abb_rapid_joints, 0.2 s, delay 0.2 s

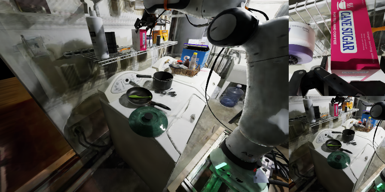R joints -10 29 9 -57 -3 128 -2, 844 -56 431, 65 0 -76, 0 100 0, 88. Camera 79 477 478, 65 -49 -58, -60 -80 2
MoveAbsJ [-9.9,28.9,8.7,-56.8,-2.7,127.8,-1.8], vmax, fine, tool0;
g_MoveTo 87.8;

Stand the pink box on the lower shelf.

MoveAbsJ [-13.8,12.0,9.4,-74.8,1.3,128.9,-4.4], vmax, fine, tool0;
